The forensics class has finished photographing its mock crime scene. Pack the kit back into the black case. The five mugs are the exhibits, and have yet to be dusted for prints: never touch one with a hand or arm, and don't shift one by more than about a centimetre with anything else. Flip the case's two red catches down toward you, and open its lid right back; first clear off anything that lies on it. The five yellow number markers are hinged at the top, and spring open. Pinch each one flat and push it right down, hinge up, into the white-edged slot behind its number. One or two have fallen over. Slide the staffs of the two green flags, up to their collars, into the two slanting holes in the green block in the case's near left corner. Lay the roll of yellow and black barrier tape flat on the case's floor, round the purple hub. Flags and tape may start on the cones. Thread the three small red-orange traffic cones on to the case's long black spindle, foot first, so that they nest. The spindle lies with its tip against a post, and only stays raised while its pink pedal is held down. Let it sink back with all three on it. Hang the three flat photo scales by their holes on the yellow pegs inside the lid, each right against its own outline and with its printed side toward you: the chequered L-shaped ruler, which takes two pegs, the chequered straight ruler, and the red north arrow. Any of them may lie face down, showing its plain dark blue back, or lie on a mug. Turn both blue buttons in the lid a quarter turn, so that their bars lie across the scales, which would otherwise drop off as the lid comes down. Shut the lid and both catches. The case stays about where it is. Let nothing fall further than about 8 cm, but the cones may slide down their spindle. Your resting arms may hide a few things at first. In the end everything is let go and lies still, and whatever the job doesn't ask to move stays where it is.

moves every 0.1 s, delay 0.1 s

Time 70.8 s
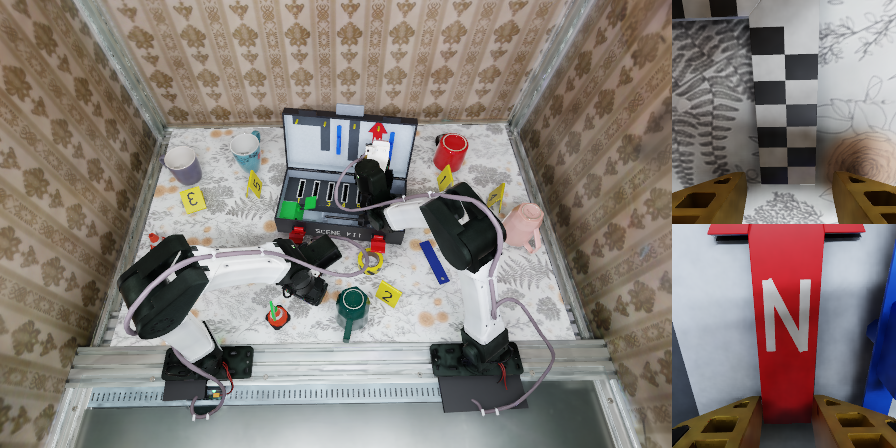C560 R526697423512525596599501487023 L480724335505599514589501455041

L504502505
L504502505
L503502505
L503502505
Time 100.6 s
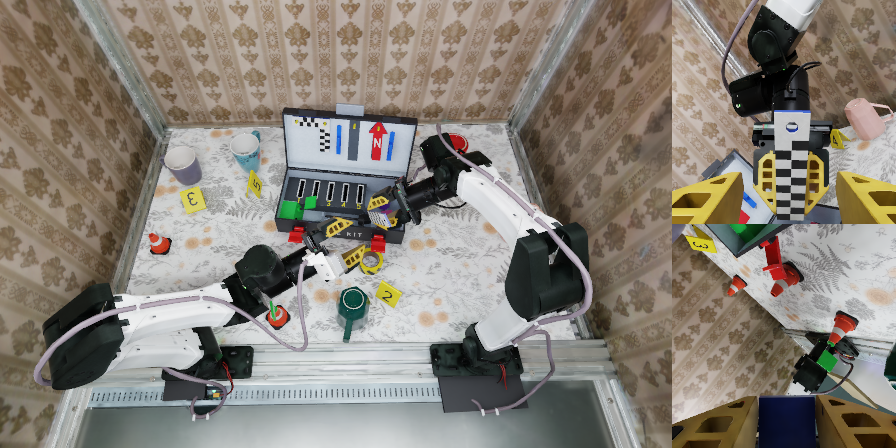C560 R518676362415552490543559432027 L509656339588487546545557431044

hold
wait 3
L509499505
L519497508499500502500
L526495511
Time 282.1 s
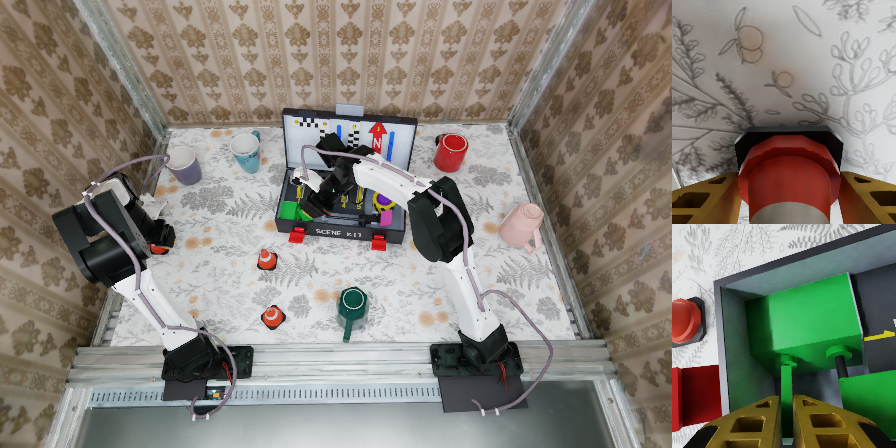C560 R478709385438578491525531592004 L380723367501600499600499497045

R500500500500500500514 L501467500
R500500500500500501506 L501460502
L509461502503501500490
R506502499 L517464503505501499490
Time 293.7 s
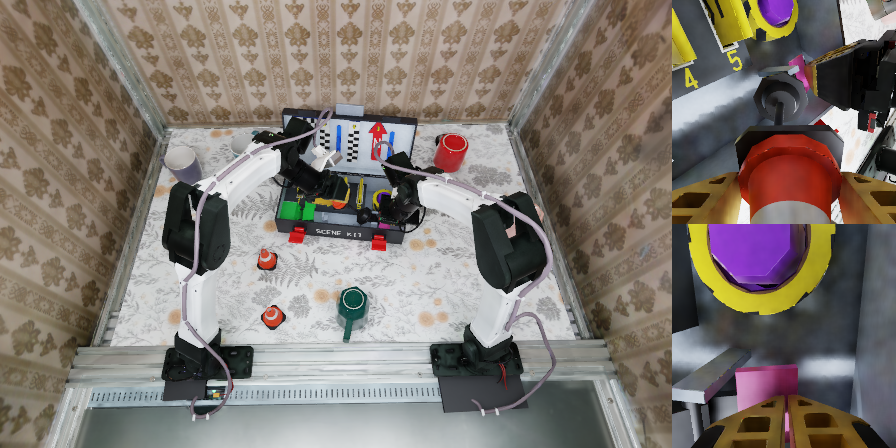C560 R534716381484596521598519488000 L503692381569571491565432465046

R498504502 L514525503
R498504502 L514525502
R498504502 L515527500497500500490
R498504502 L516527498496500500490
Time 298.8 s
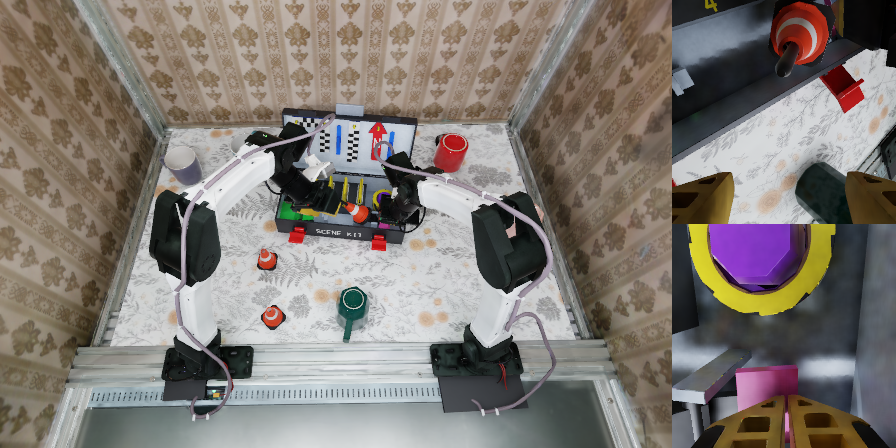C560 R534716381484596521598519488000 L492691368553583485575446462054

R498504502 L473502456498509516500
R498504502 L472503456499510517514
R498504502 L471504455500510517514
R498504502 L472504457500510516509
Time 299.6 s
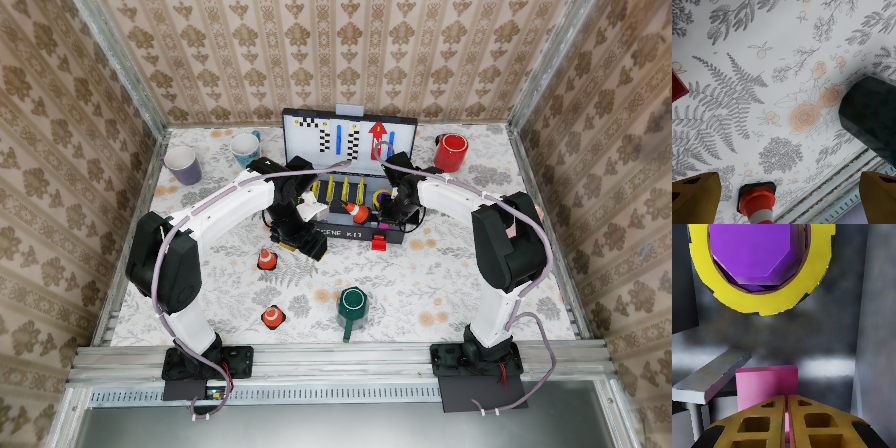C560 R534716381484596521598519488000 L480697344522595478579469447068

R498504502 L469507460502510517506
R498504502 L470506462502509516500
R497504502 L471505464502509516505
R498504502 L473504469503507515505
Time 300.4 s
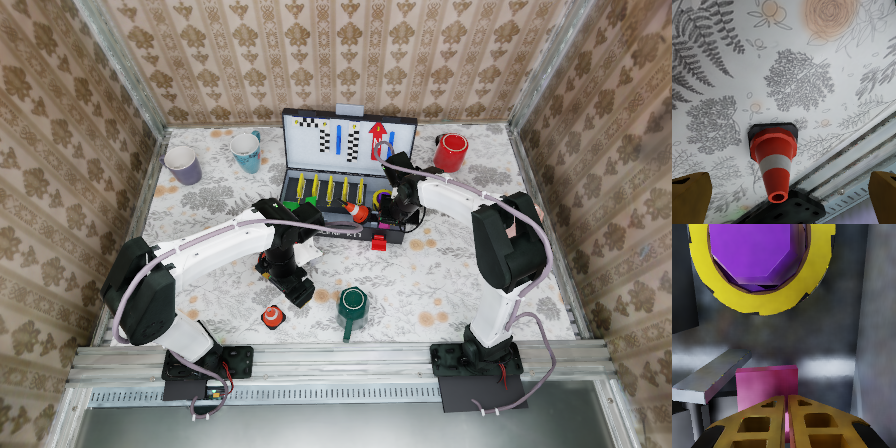C560 R534716381484596521598519488000 L470703327497598482572489431077

R498504502 L482500483501501510500
R498504502 L482498484501501509500
R498504502 L483497486501501508500
R498504502 L484497488500500507500
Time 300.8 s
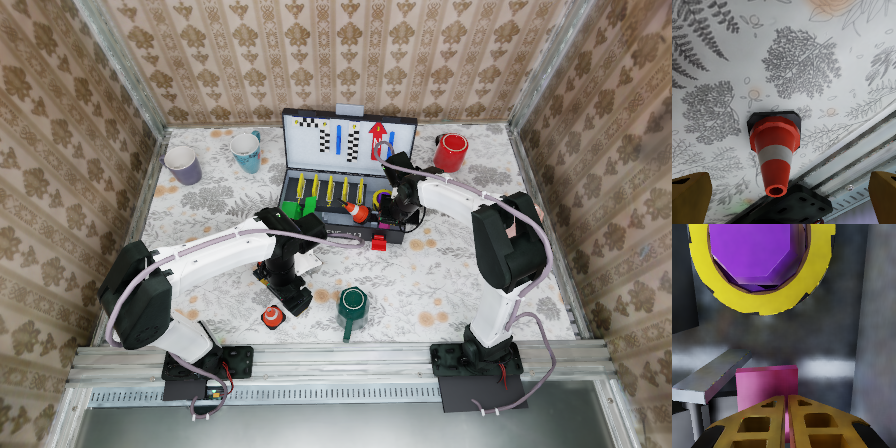C560 R534716381484596521598519488000 L468704323492598484570494429077

R497504502 L484497488500500508500
R497504502 L483498487500500508500
R498504502 L484497488500500508500
R498504502 L485496490500499507500
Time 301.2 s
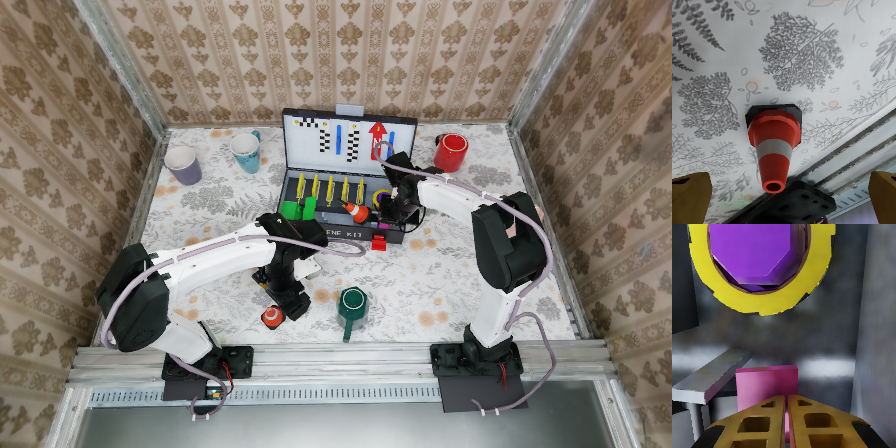C560 R534716381484596521598519488000 L467705321489598485569496427077

R498504502 L486495492500499506500
R498504502 L487495493499499505500
R498504502 L487495493499499505500
R498504502 L487495493499499505500
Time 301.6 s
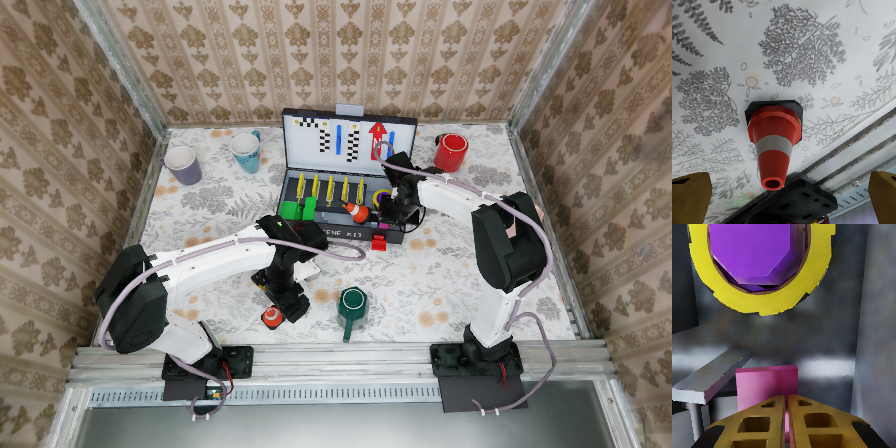C560 R534716381484596521598519488000 L466705321489598486569497427077

R497504502 L488496494499499505500
R498504502 L491497495499499504500
R498504502 L495499497
R498504502 L498500499
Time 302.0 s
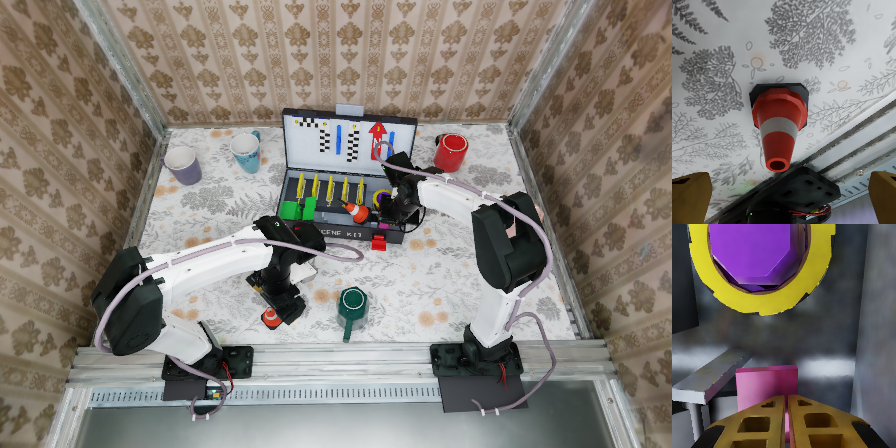C560 R534716381484596521598519488000 L463704319485598485569500428077

R498504502
R497504502
R498504502
R498504502
R498504502 L498513500
R497504502 L495525500
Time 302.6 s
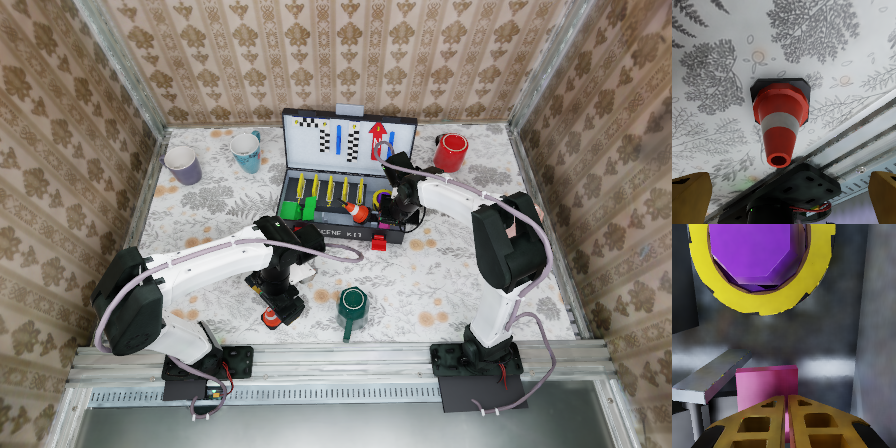C560 R534716381484596521598519488000 L463704319484597484569500428077

R497504502 L496533501
R498504502 L502531506503500496500
R498504502 L508527510504500494500
R498504502 L510520511504500494500
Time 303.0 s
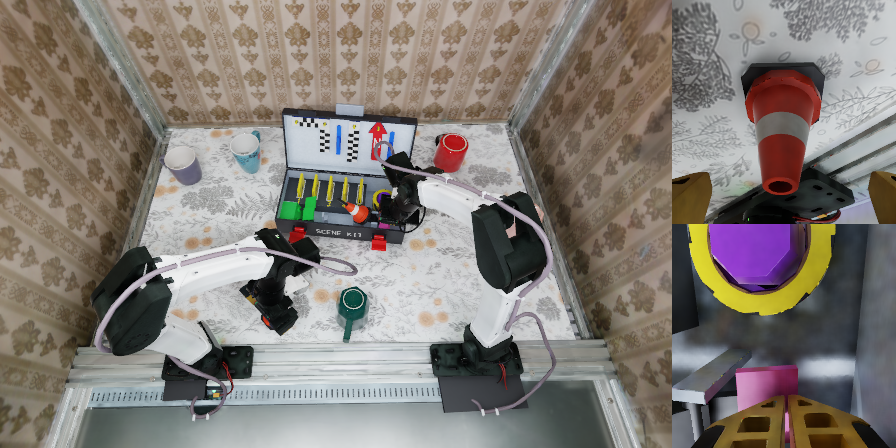C560 R534716381484596521598519488000 L458713316480596482569501428077

R498504502 L510518511503500495500
R498504502 L508517510503501495500
R498504502 L506518508502501496500
R498504502 L505517507501501497500
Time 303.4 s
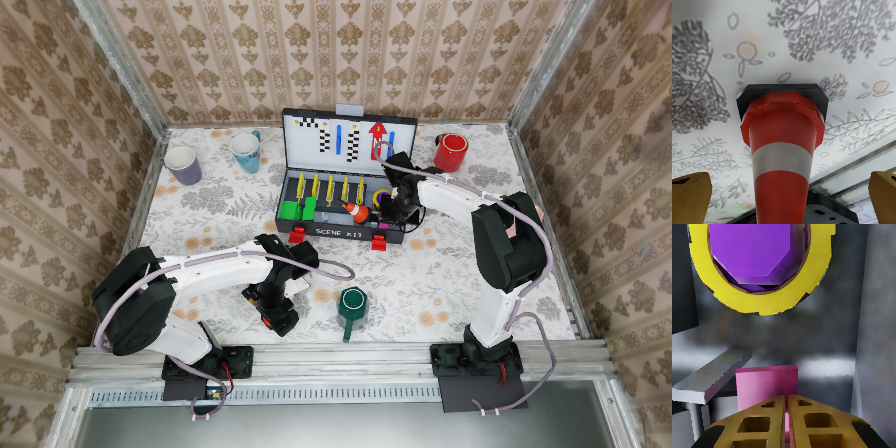C560 R534716381484596521598519488000 L458717316482597484570500428077

R497504502 L507514508501501497500
R497504502 L507514508
R498504502 L506515507
R498504502 L505515506
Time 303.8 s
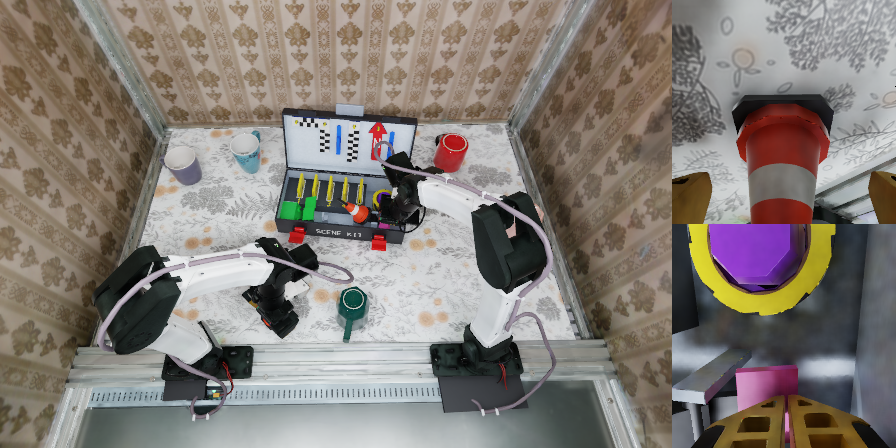C560 R534716381484596521598519488000 L459719316483597484570500428077

R498504502 L505513507
R498504502 L506510507
R498504502 L506508507
R498504502 L505507507
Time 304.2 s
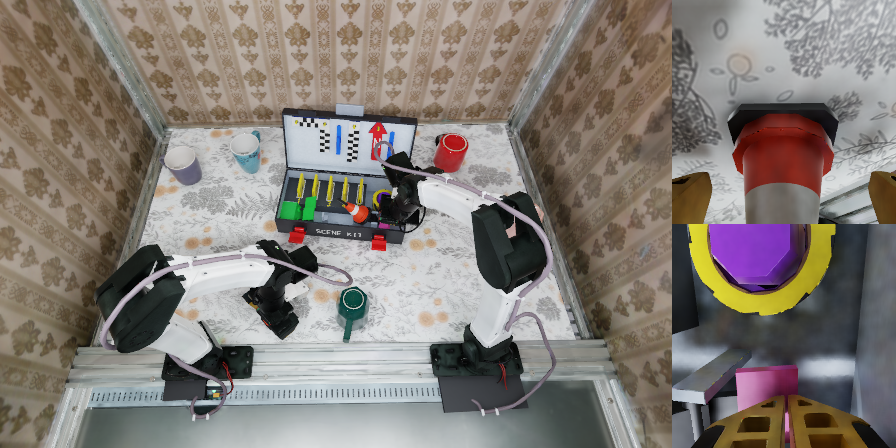C560 R534716381484596521598519488000 L459721316483597484570500428077

R497504502 L505507506
R497504502 L505506506
R498504502 L504505505
R498504502 L503503504
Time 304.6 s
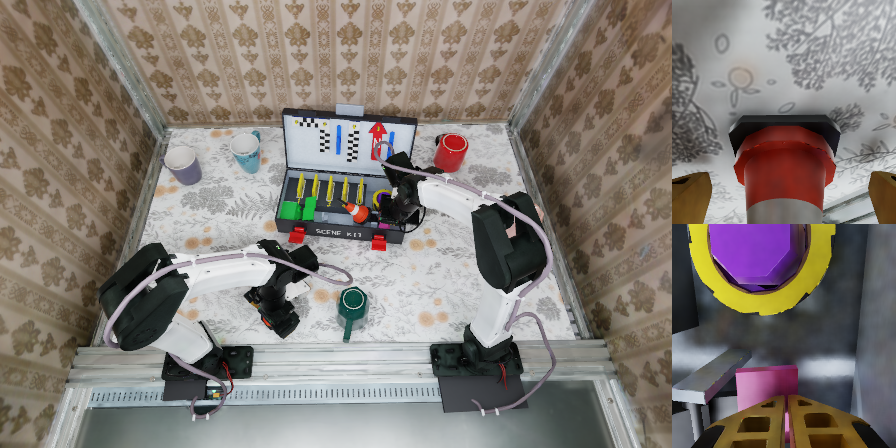C560 R534716381484596521598519488000 L459722317484597484569500428077

R498504502 L502502502
R498504502
R498504502
R498504502
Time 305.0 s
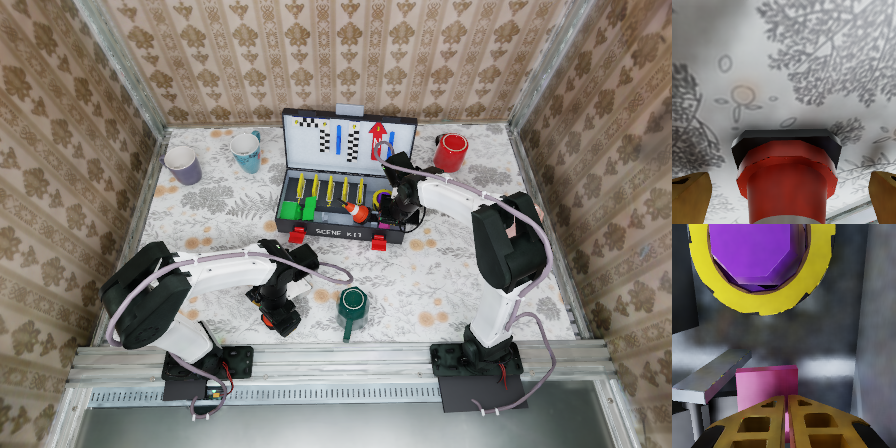C560 R534716381484596521598519488000 L460723318485598485569499428077

R497504502
R498504502 L500500499500500501460
R498504502 L500499499500500500460
R498504502 L500499499500500500478
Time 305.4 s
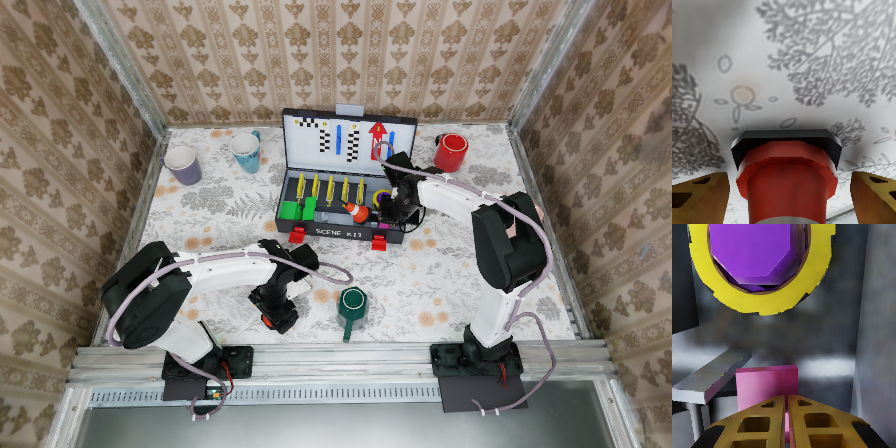C560 R534716381484596521598519488000 L460723318485598485569499428046

R497504502 L500499499500499500492
R498504502 L500499500500499500492
R498504502 L500499500500500500492
R498504502
R497504502
R498504502
R498504502
R498504502
R497504502
R498504502
R498504502
R498504502
R498504502
R498504502
R498504502
R498504502
R498504502 L500488499
R497504502 L500476500
R497504502 L501464501
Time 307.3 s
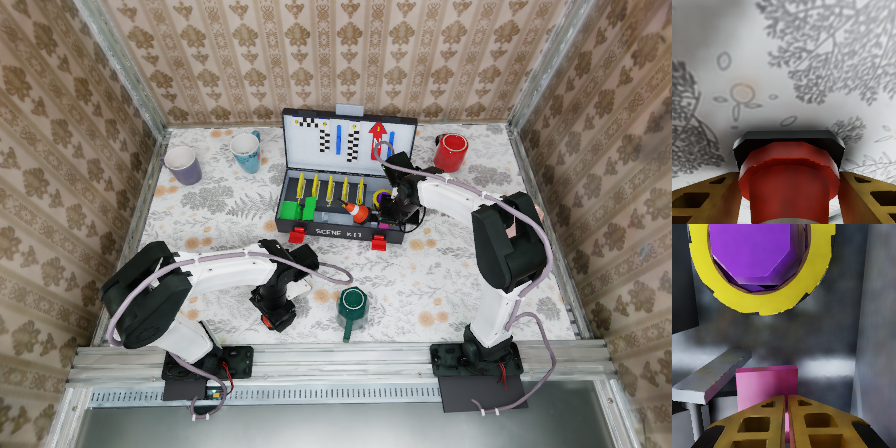C560 R534716381484596521598519488000 L459721317484597484569500428046

R497504502 L503457504
R498504502 L505459510498502496490
R498504502 L506465516496504495490
R498504502 L512465529493508490490
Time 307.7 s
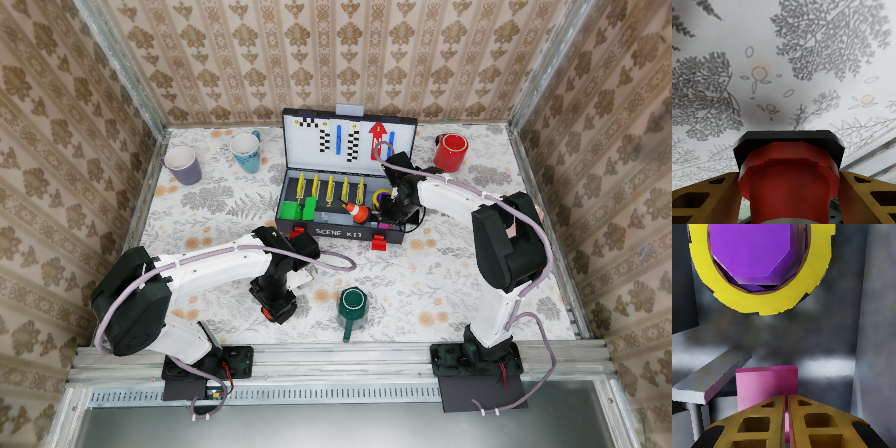C560 R534716381484596521598519488000 L462710322488598486569499428046

R498504502 L519463538491512485490
R498504502 L525463545491516481490
R498504502 L527463546493519479490
R498504502 L526468539494519480490
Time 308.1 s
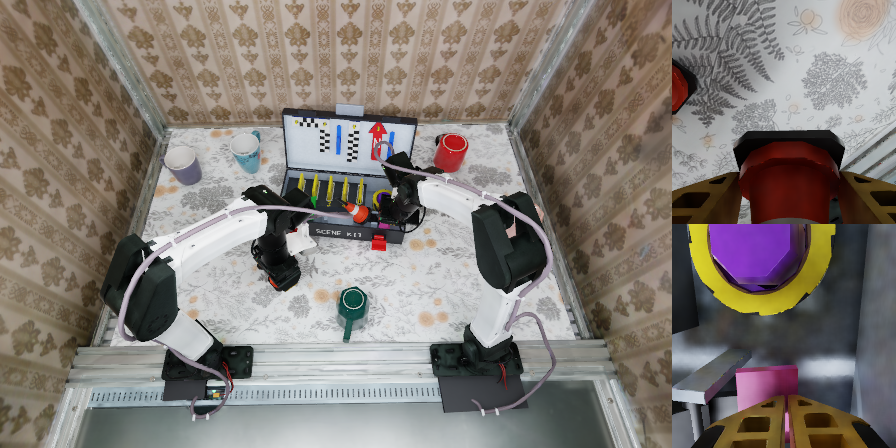C560 R534716381484596521598519488000 L468698339502599484562487423045

R498504502 L524474532496518481490
R498504502 L522478528496516482490
R497504502 L516486516496512486490
R497504502 L518486520498512486490
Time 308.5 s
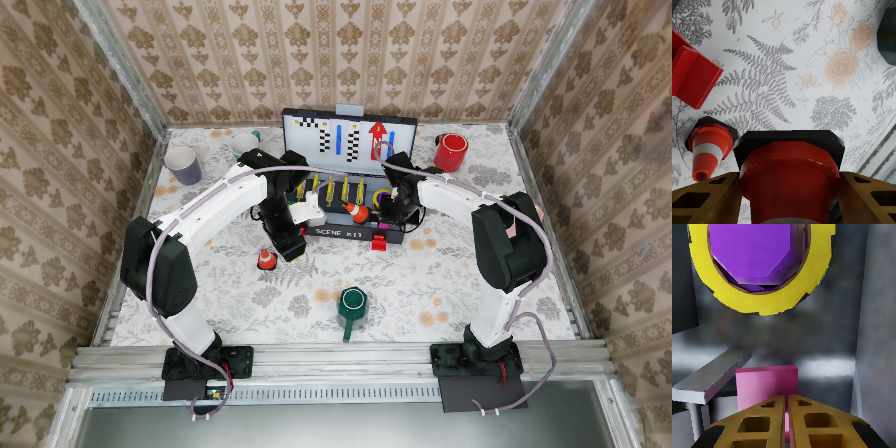C560 R534716381484596521598519488000 L473690351515598483548478415045

R498504502 L520486523499512485490
R498504502 L524484532500512483490
R498504502 L525486536502512481490
R498504502 L525487536502513481490
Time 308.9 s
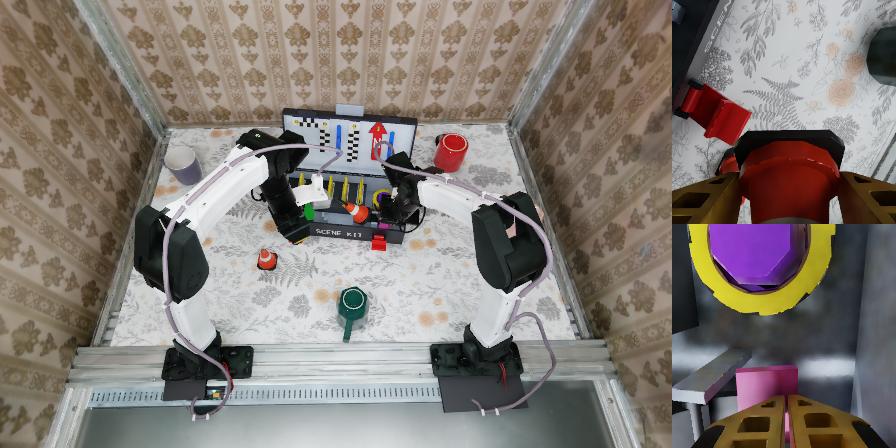C560 R534716381484596521598519488000 L477686360524596484537476410045

R498504502 L524488533502513481490
R498504502 L526488534504513481490
R498504502 L526489534505513481490
R498504502 L524490532505512482490
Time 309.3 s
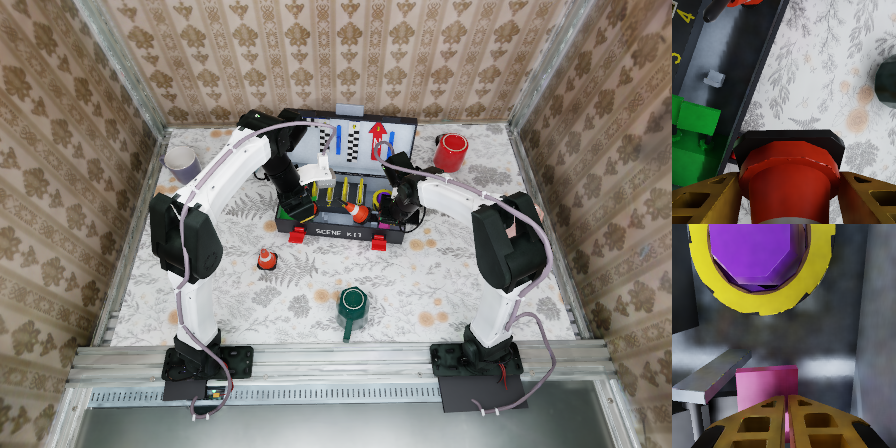C560 R534716381484596521598519488000 L483683372536592486524477406045

R498504502 L523492529504511483490
R497504502 L519494524503510485490
R497504502 L518495520503508487490
R498504502 L515496515502507488490
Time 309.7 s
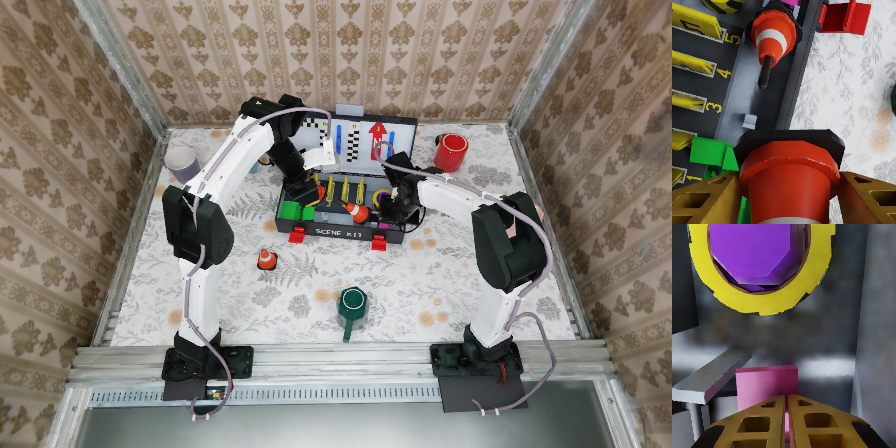C560 R534716381484596521598519488000 L487681381544589488513480403045

R498504502 L514500511501506490490
R498504502 L514503509501505491490
R498504502 L513506509501504492490
R498504502 L513506509501503492490
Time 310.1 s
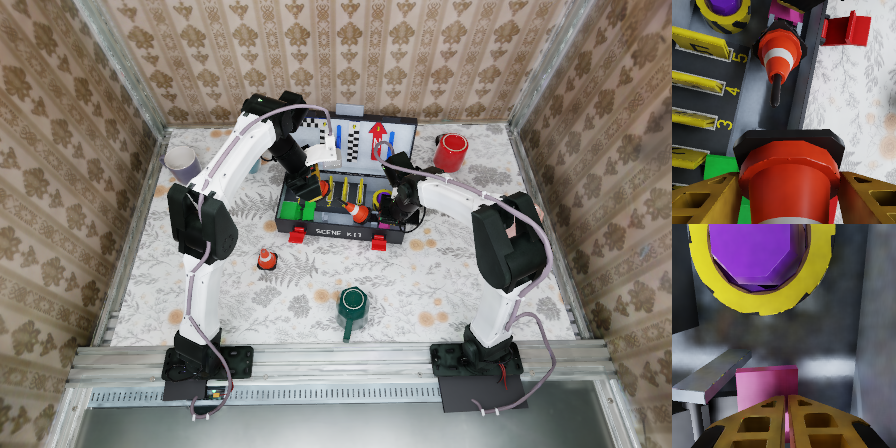C560 R534716381484596521598519488000 L489681382547587487509481402045

R498504502 L513508509501502492490
R498504502 L514511509501502493490
R498504502 L514513508501502494490
R497504502 L513510508501502494490
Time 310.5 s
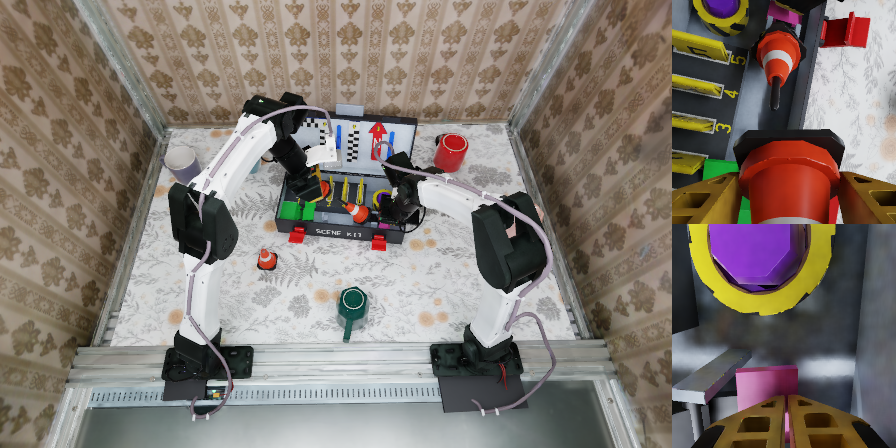C560 R534716381484596521598519488000 L489682382548587487509481402045

R497504502 L512508507501502494490
R498504502 L511507507500502494490
R498504502 L511507507500502494490
R498504502 L511506506500502494490
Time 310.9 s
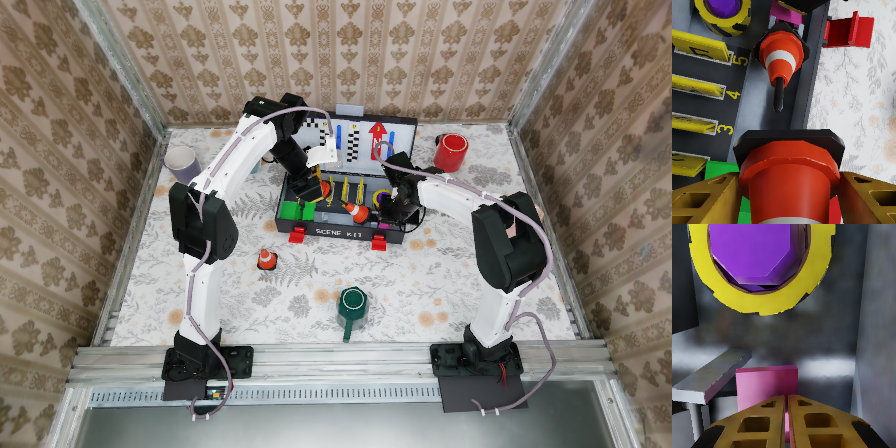C560 R534716381484596521598519488000 L490683383548587487509481402045

R498504502 L512506506500502494490
R498504502 L510505506500502495490
R498504502 L507503504501501496490
R498504502 L504500502
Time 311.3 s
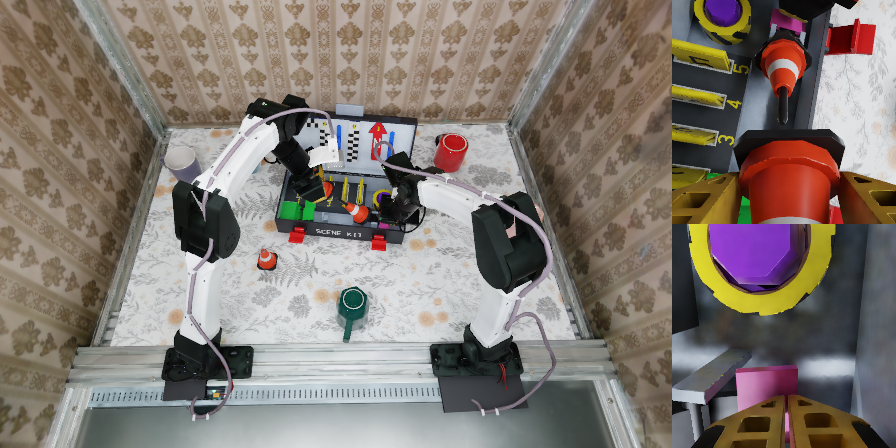C560 R534716381484596521598519488000 L492685384551585486507480402045

R497504502 L502498501
R498504502 L500497500
R498504502 L499497499
R498504502 L499497498
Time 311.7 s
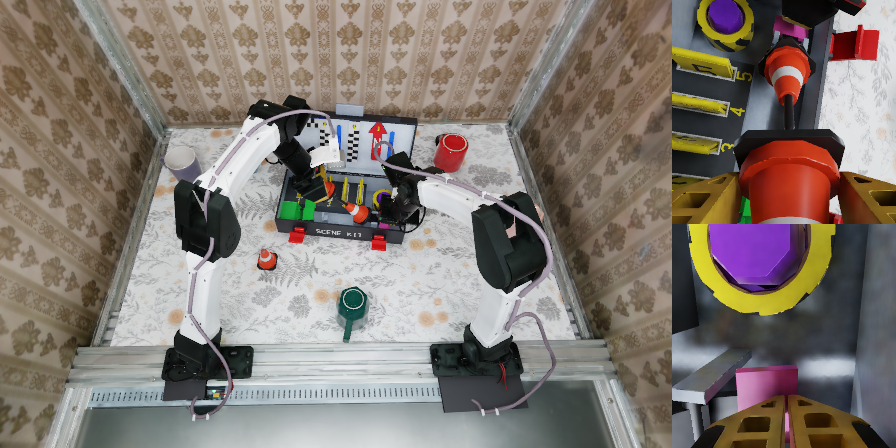C560 R534716381484596521598519488000 L493685385552584487506481402045

R498504502 L498497498
R498504502 L499496499
R498504502 L499496499
R497504502 L499495499
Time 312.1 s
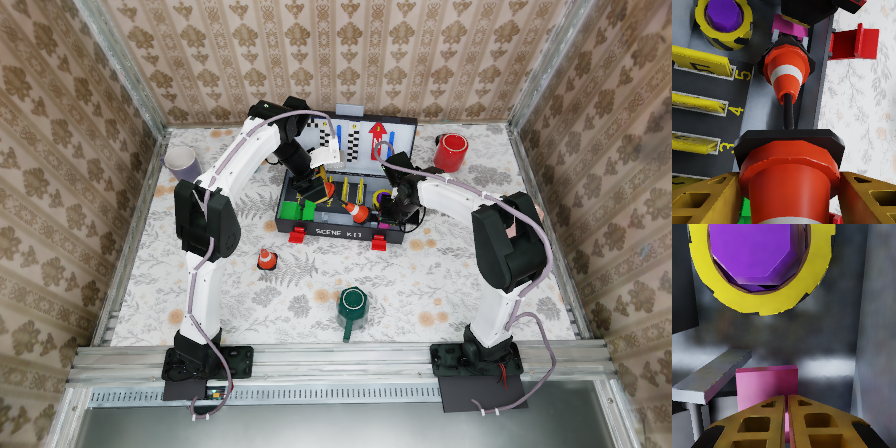C560 R534716381484596521598519488000 L493686384552584486506480402045

R497504502 L499496499
R498504502 L502500499
R498504502 L506504499
R498504502 L509507499
R498504502 L512507500
R498504502 L515508500
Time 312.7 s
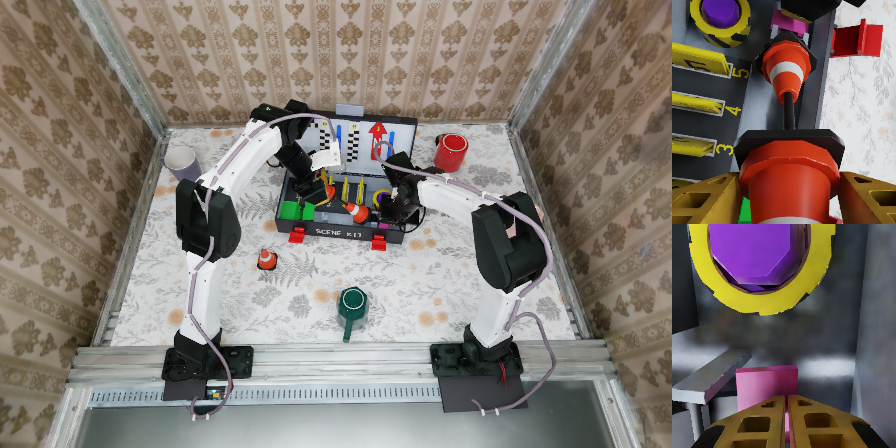C560 R534716381484596521598519488000 L494689384552584485505480402045

R498504502 L517509500
R498504502 L517512501
R498504502 L517514501
R497504502 L514513502
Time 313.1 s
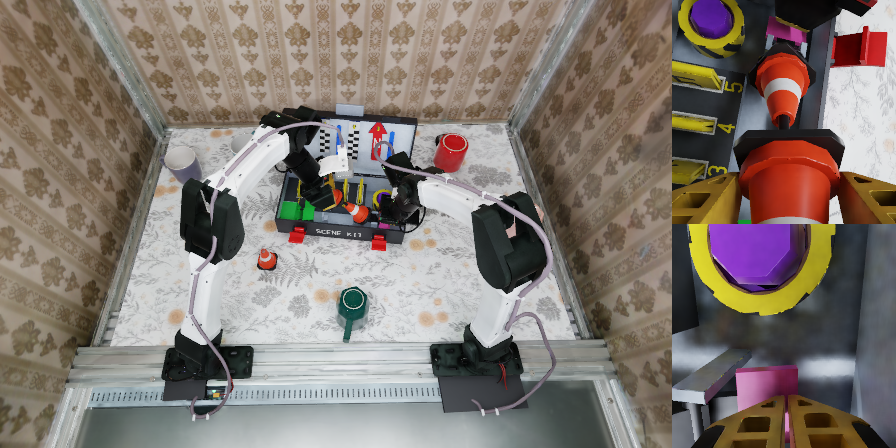C560 R534716381484596521598519488000 L499692383553584485504480402045

R497504502 L512512503
R498504502 L507509503501497502490
R498504502 L504507504501498502490
R498504502 L502506503500498502490
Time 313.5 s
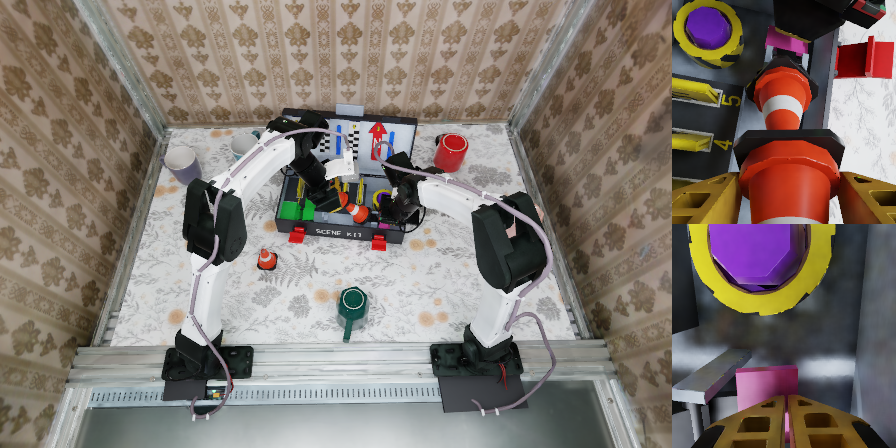C560 R534716381484596521598519488000 L501694383553583486504481402045

R498504502 L501506503500498502490
R498504502 L501506503500498502490
R498504502 L501506503500498502490
R498504502 L500506502500498502490
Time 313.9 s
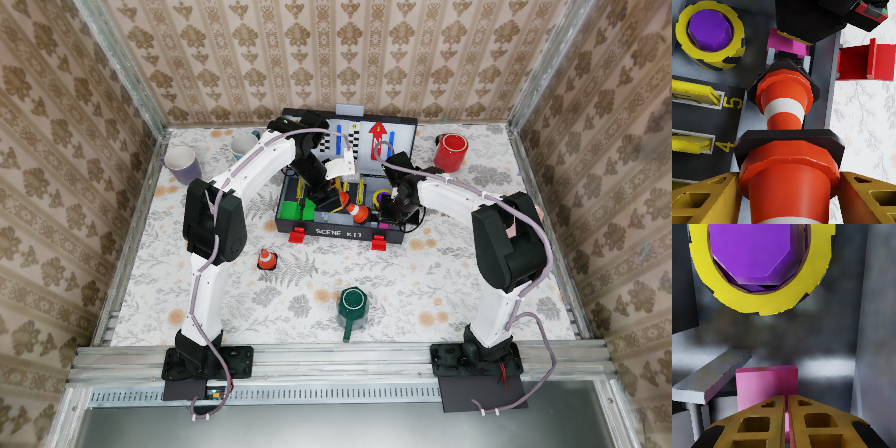C560 R534716381484596521598519488000 L501694383554583487505482402045

R498504502 L500506501
R497504502 L503509500
R497504502 L506510500
R498504502 L509512499
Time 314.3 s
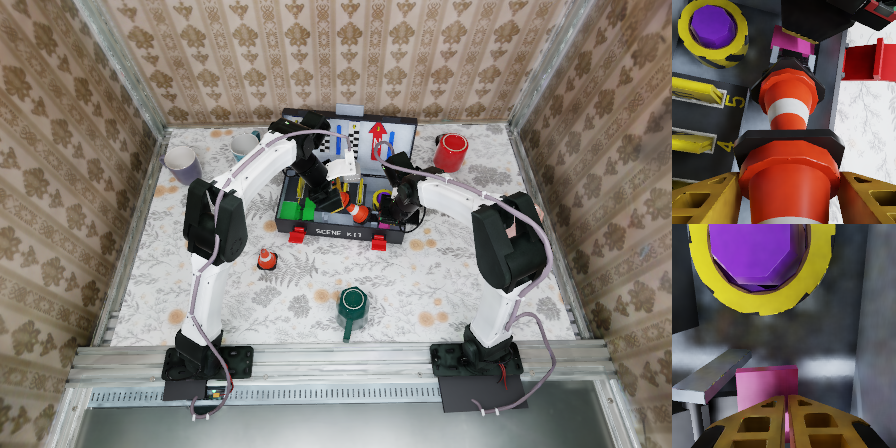C560 R534716381484596521598519488000 L502695383553584488506482402045

R498504502 L511514499
R498504502 L511516499
R498504502 L511517501
R498504502 L509517501
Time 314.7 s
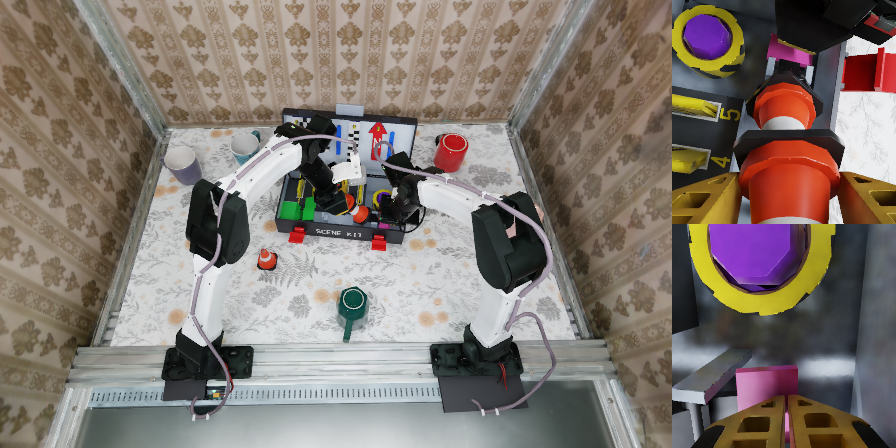C560 R534716381484596521597519488000 L506696382553584489506483402045

R498504502 L509518501
R497504502 L508517500
R498504502 L509516500
R498504502 L509516499
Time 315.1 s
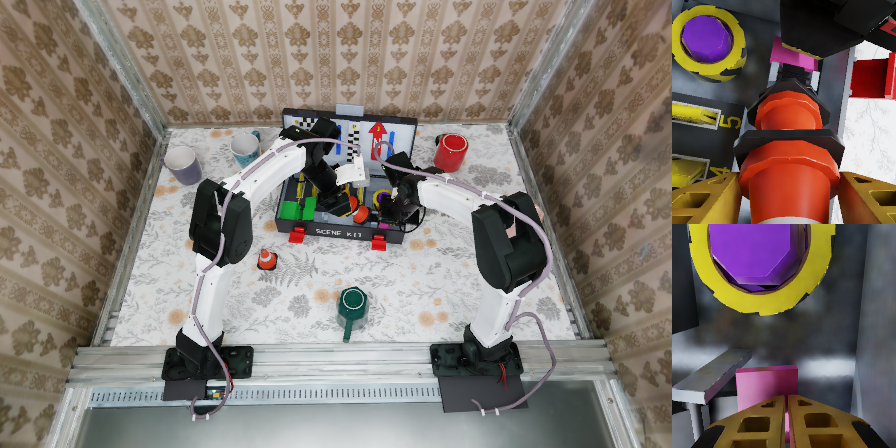C560 R534716381484596521597519488000 L507699383552585489507483402045

R498504502 L509515499
R498504502 L508512499
R498504502 L507511499
R498504502 L506509499
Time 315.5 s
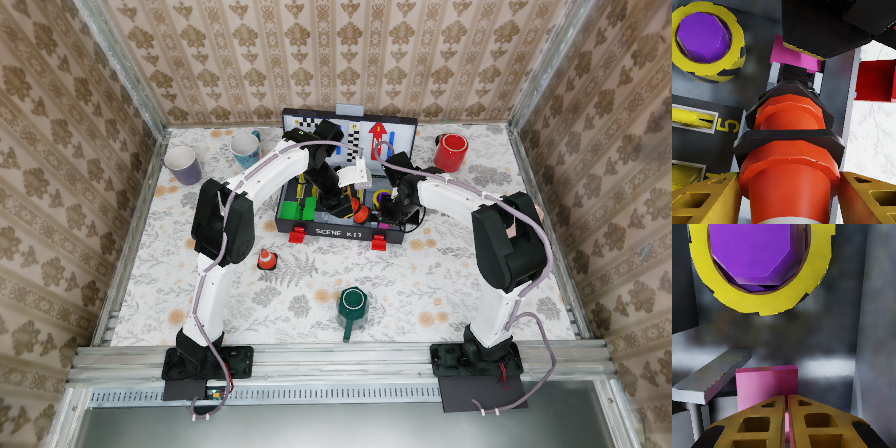C560 R534716381484596521597519488000 L508700383552585489508483402045

R497504502 L506509499
R497504502 L506509499
R498504502 L506509499
R498504502 L505508499
R498504502 L503504500
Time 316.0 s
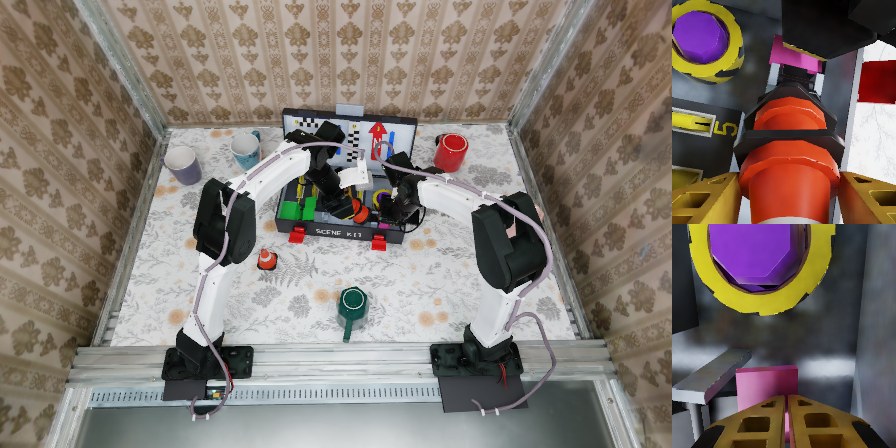C560 R534716381484596521597519488000 L509702383551585489507483402045

R498504502
R498504502
R498504502
R498504502
R498504502
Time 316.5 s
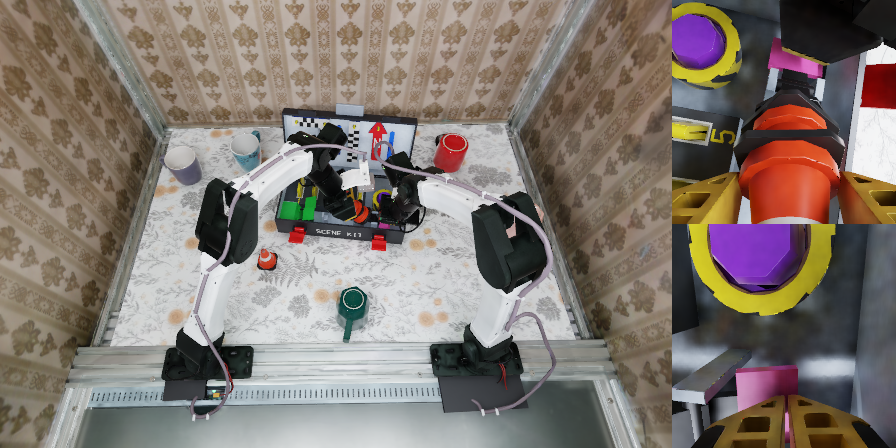C560 R534716381484596521597519488000 L510703382552585488506483402045

R498504502
R498504502
R498504502
R498504502 L500499498
R497504502
R497504502 L500499499499500500514
R498504502 L500499499499500500509
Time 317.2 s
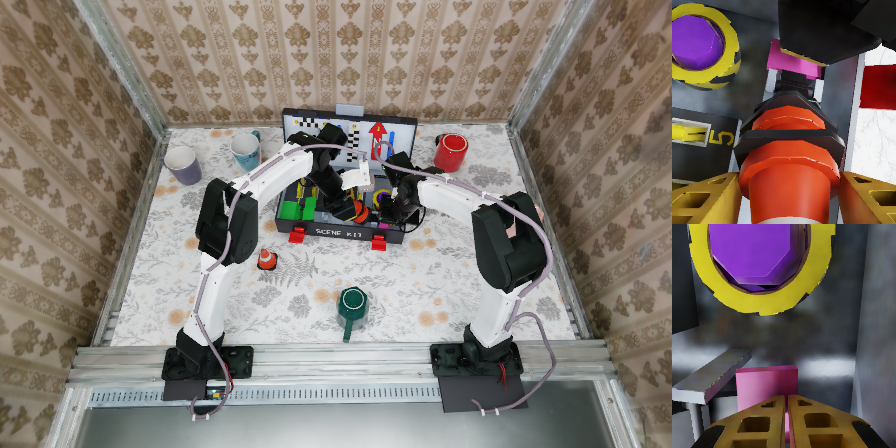C560 R534716381484596521597519488000 L510703382552584488506482402048

R498504502 L500499500500500500505
R498504502
R498504502 L498500501
R498504502
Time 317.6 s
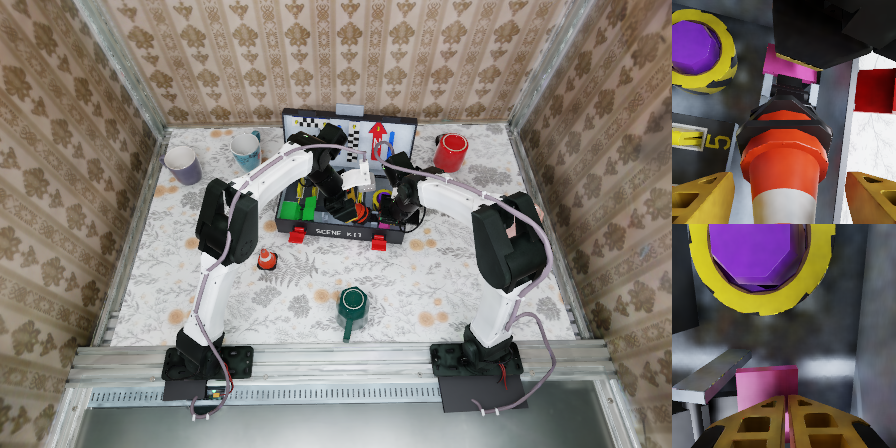C560 R534716381484596521597519488000 L511702382553584487506481402054

R498504502 L498500501
R498504502 L499500501
R498504502
R498504502 L499500501
R498504502 L498500502
R498504502 L492491503
R498504502 L487482505
R497504502 L480469507
R497504502 L475460509
R498504502 L473460508504501502500
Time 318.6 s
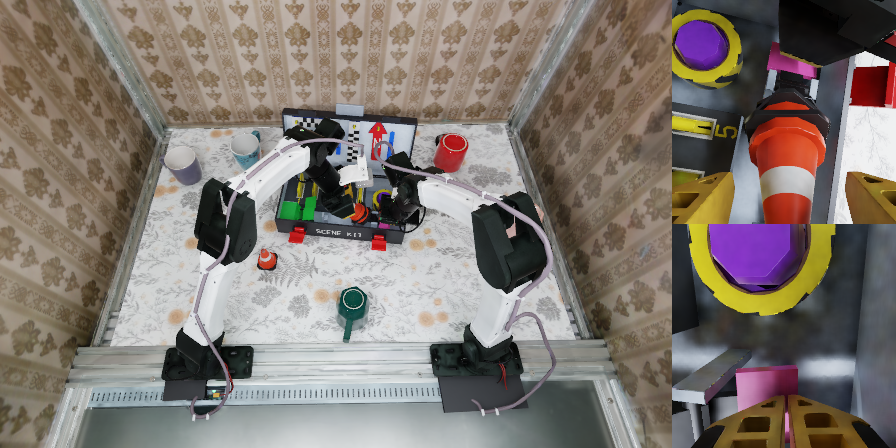C560 R534716381484596521597519488000 L507696384553584489507482402054

R498504502 L475462504505502503500
R498504502 L480469500506503504500
R498504502 L484472499507503504500
R498504502 L480477496508503506500
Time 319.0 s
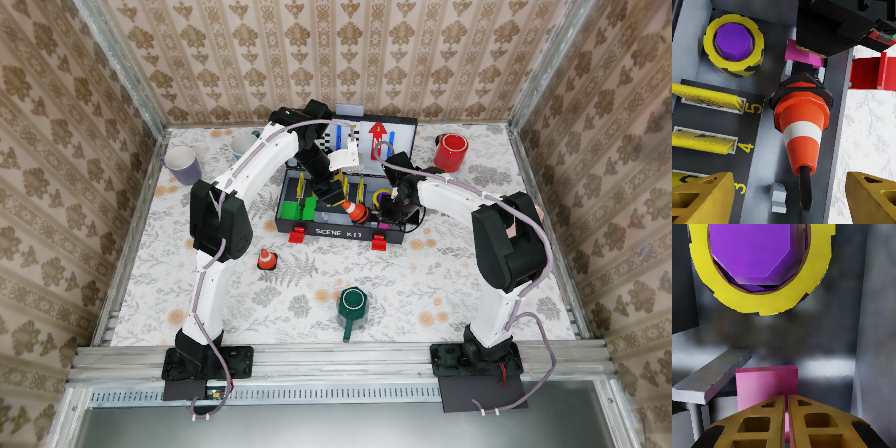C560 R534716381484596521597519488000 L502688386550586491507486401054

R498504502 L476478495509502506500
R498504502 L466482488510502509500
R498504502 L458485480510503510500
R498504502 L465486484509503508500
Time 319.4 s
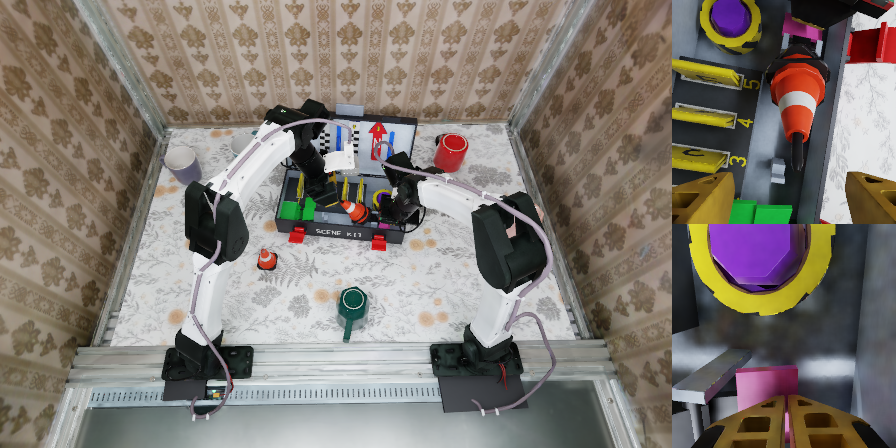C560 R534716381484596521597519488000 L495688382542591493506489401054

R498504502 L467492487510503508514
R497504502 L466500486509503509514
R498504502 L466504485508503509509
R498504502 L466502486509503508500
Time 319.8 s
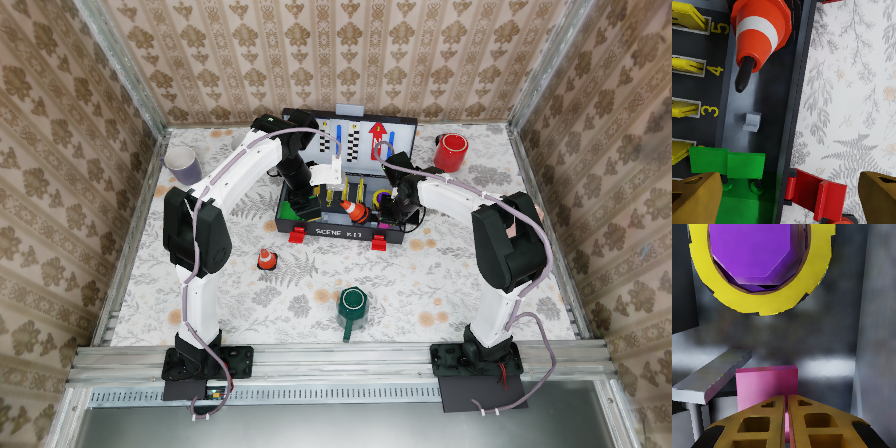C560 R534716381484596521597519488000 L485691375531595492505490401067

R498504502 L466502488511503508500
R498504502 L465504486510503508500
R498504502 L465506485509504509506
R498504502 L464507486509504509506
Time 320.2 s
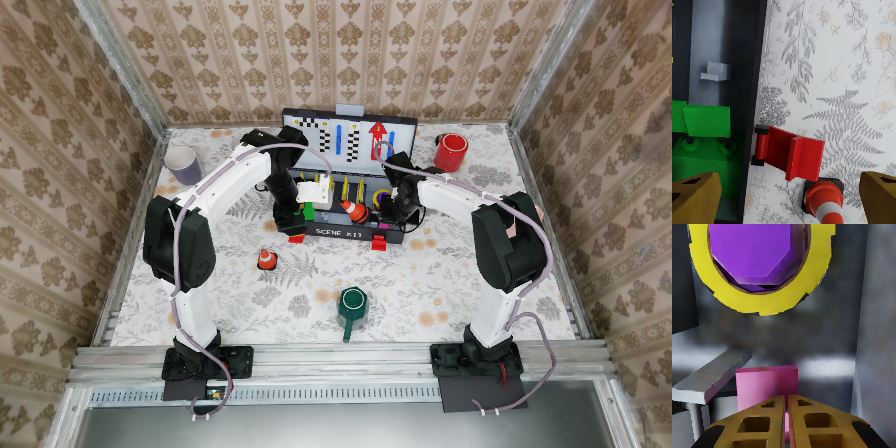C560 R534716381484596521597519488000 L475695368522597494503493400070

R498504502 L463509484508505510500
R498504502 L472504491508504507500
R497504502 L473504492508504507505
R497504502 L474504492508504506505
